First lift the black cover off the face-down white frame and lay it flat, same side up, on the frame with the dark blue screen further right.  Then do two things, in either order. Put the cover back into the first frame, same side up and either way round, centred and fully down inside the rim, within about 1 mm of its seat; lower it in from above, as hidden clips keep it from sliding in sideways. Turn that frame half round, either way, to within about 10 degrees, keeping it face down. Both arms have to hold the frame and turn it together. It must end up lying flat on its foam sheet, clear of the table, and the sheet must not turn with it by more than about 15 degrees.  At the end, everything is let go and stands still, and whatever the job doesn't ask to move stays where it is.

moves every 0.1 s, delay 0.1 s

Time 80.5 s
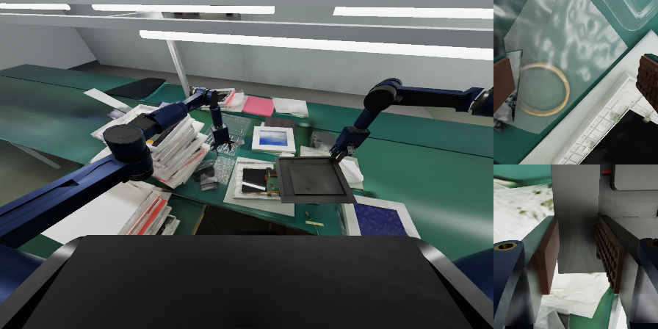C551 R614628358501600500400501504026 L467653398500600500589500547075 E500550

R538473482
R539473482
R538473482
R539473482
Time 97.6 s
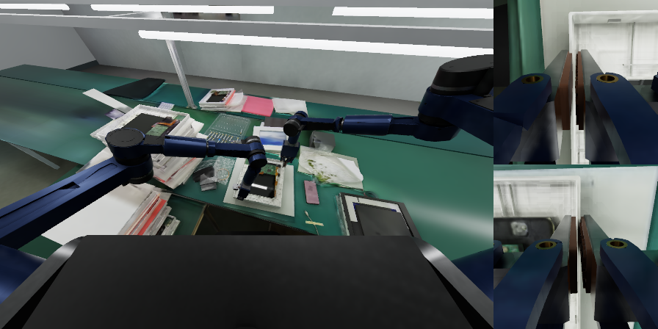C551 R558668385501600503598500479003 L492670331477597506521498598003 E500550

R493500510500493500498 L510501493500493500498
R492501510500492500498 L511501492500492500498
R491501510500491500498 L512501492500491500498
R492500509500492500498 L511501492500492500498
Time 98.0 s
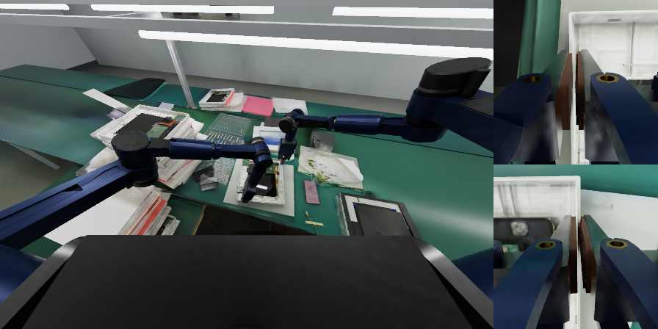C551 R555668390500600503600500492003 L496670328476597503508499600003 E500550

R495506504500497500498 L506506496500496500498
R498512501 L501511500
R500511500 L500510500
R500508499 L500508500
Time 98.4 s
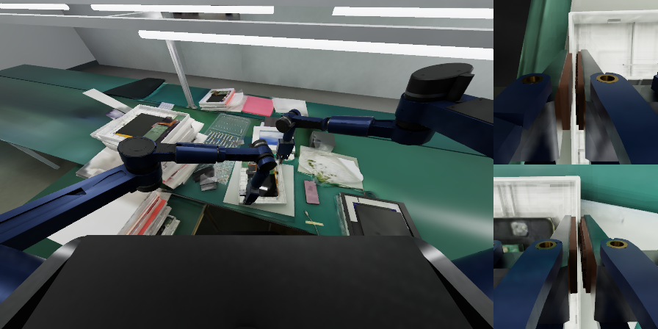C551 R554671391501600503600499496003 L497674327476597502504499600003 E500550

R500504499500500500526 L501504500500501500526
R500502499500500500526 L500501500500501500526
R499501500500500500520 L500501500501500500521
L500501500500500500505
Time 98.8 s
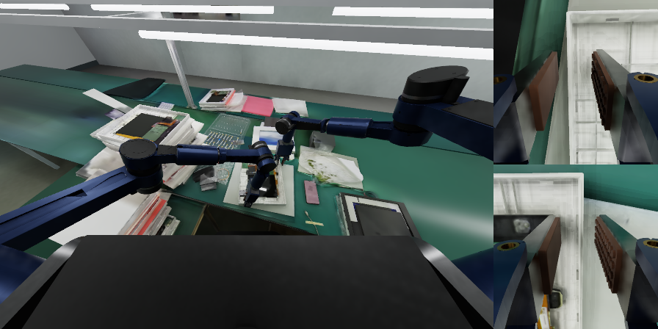C551 R554672390501600503600500496027 L498674327476597503504498600027 E500550

hold
hold
hold
R500489500 L500489500
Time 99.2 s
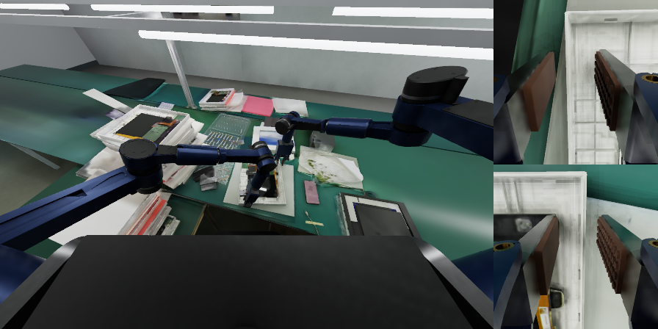C551 R554672390501600503600500496027 L498674327476597503504498600027 E500550

R500479500 L500478500
R498479489500508500540 L499479512501508500540
R497482478500517500540 L497483523501516500540
R496483474500517501535 L496484525500517500536
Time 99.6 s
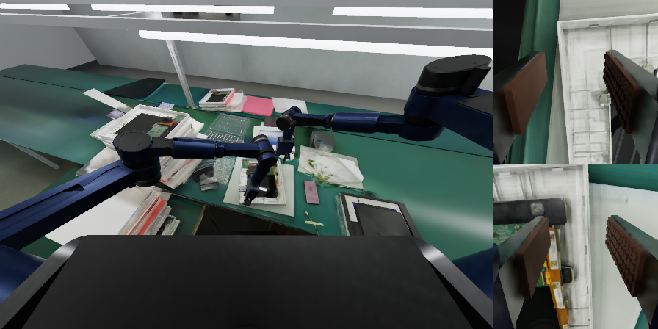C551 R551664384500600502599500483059 L497666332477597506517498599058 E500550

R496483474500517501516 L497483526500517501518
R497483475500517500506 L497483526500517501507
R496483474500517500500 L497483526500517500500
R496483474501517501500 L496483526501517500500
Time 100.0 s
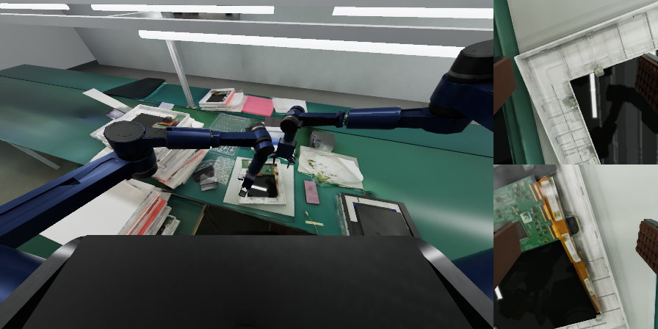C551 R549657373500600502590501456074 L496659343479597512543498590074 E500550

R496484475501517501500 L496484525501517500500
R496484474500517500500 L496484525500517500500
R496483474500516500500 L496483526500517501500
R495483474500517501500 L496483526500518501500
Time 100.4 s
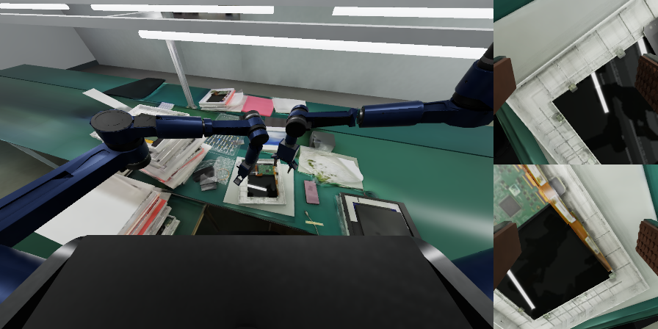C551 R548649362501600503575501434074 L495651354482597518566498575074 E500550

R495483474500517501500 L497483526500518500500
R496483474500517500500 L496483526501517500500
R496483475500517500500 L496483525501517500500
R495484474501517501500 L496483525500517501500
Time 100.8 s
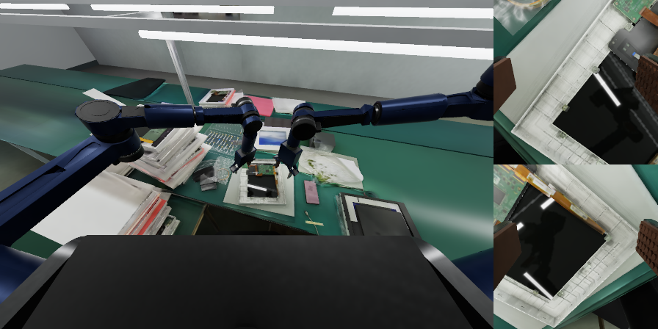C551 R546642350501600502554502416074 L494644365488597523585498553074 E500550

R495484475501517501500 L496483526500517501500
R495483475500517500500 L497484525500517500500
R495482474500518500500 L496483526500517500500
R497491486500509501500 L497491515500509500500
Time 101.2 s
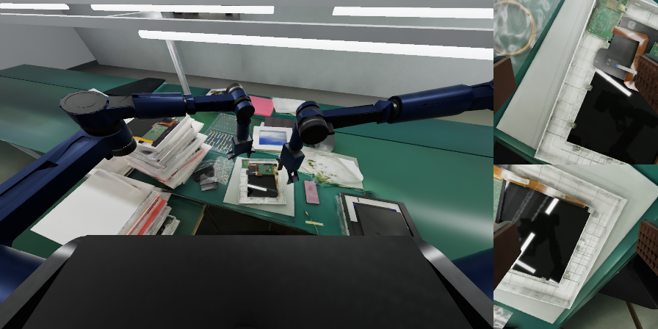C551 R543635339501600503528502404074 L493637375494597525596499527074 E500550

R500498498 L499498504
hold
hold
hold
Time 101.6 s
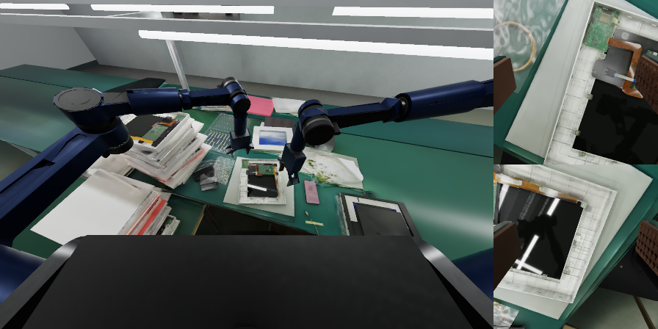C551 R544634338501600503527503404074 L492636377494596526596499527074 E500550

R500510499500502499500
R501532496501507498500
R501555489501513499500
R498568479500516500500
R495568470499515501500
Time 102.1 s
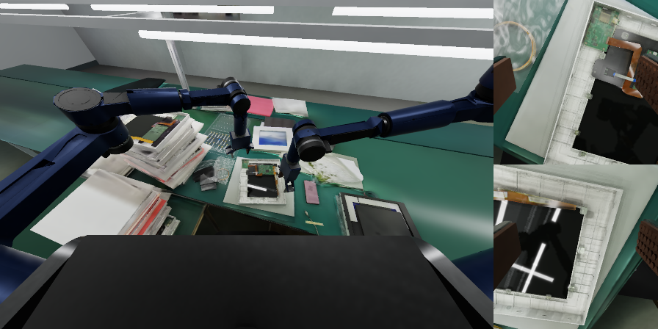C551 R544654334502600504508504400074 L492636377494596526596499527074 E500550

R494558467499512501500
R495536476499508501500
R498515487498503501500
R501503497
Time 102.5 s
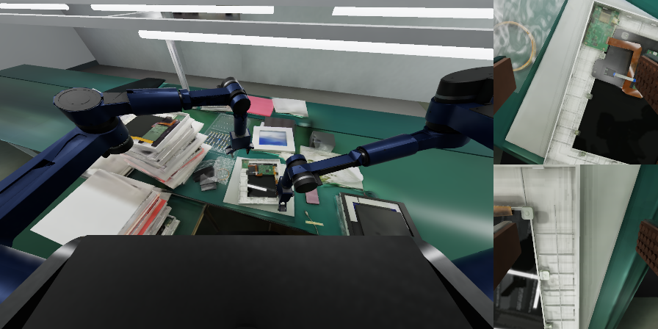C551 R541670324501600503496503400074 L492636377494596526596499527074 E500550

hold
hold
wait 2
L501507503500502500500
L502525511500507500500
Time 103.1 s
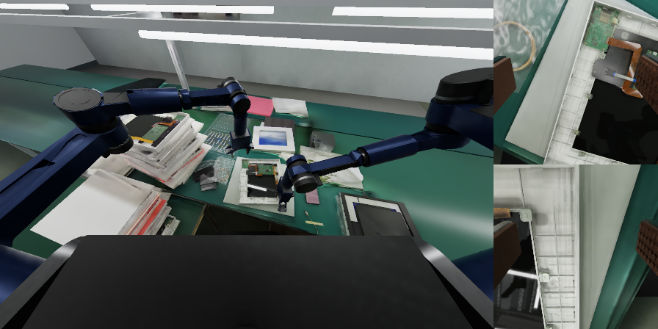C551 R541670324501600503496503400074 L493637378495597526597498525074 E500550

L502546519499512499500
L499560521499515500500
L494564520500515501500
L491556515500513501500
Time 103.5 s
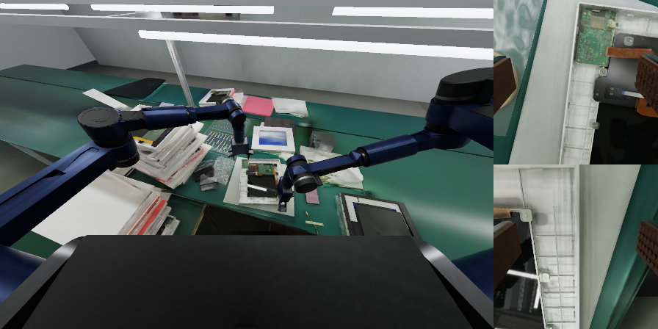C551 R541670324501600503496503400074 L493659387501596526600498503074 E500550

L493537507500508501500
L496515501
L500503499
hold
